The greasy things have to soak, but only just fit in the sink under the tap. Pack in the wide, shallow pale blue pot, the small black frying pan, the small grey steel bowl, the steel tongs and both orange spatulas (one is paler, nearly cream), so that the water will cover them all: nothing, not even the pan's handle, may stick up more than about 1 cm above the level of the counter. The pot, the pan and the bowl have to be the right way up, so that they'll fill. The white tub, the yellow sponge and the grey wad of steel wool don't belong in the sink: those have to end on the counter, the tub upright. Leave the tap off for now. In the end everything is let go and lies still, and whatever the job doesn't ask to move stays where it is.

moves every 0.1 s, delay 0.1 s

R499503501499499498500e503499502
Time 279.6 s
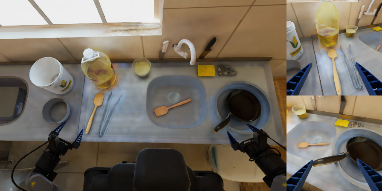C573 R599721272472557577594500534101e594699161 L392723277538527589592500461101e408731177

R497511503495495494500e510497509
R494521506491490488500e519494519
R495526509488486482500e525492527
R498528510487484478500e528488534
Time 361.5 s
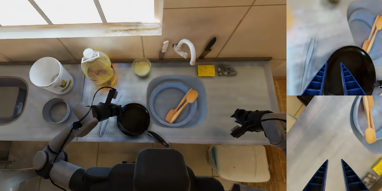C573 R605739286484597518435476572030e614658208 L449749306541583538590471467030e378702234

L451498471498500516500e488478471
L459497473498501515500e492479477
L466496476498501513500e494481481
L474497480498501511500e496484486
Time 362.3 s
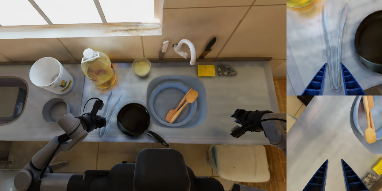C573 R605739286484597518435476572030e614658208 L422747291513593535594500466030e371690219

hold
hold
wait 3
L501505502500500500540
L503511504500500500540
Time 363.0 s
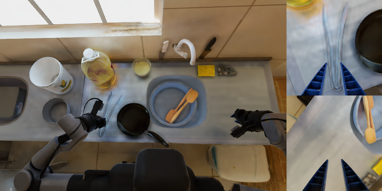C573 R605739286484597518435476572030e614658208 L422747291512593535594500466036e371689219

L503512505500500499526e499484505
L503511505500500499508e498479505
L499512502
L501510503
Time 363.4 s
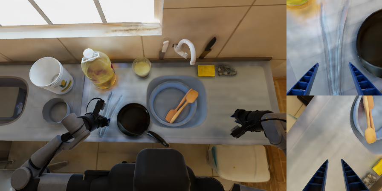C573 R605739286484597518435476572030e614658208 L423751292513592536594500466069e371685221

L502507504
L502506504e500494506
L501506504e500493505
L499506503
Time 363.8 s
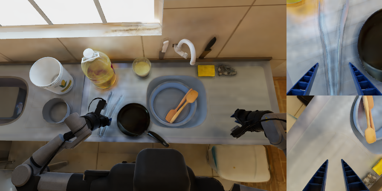C573 R605739286484597518435476572030e614658208 L424755293513593535594500466070e371685222

L501506503
L501505503
L501504503
L500504503
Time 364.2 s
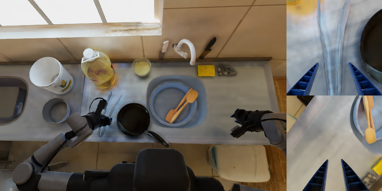C573 R605739286484597518435476572030e614658208 L424757294513593535594500466070e372685224

L500504502e500498504
L501504502e500497504
L500503503
L500503503
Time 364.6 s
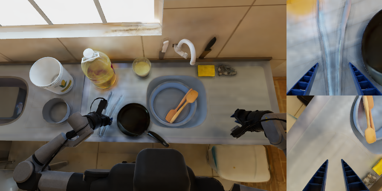C573 R605739286484597518435476572030e614658208 L425759295513593535594500466070e372686224

L500503502
L500504502
L501504503
L501503503
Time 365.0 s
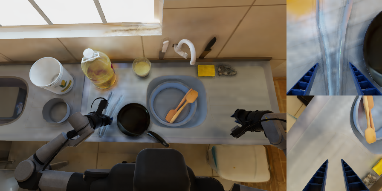C573 R605739286484597518435476572030e614658208 L425761295513593535594500466070e372687225

L501503502
L500503502
L500502501
hold
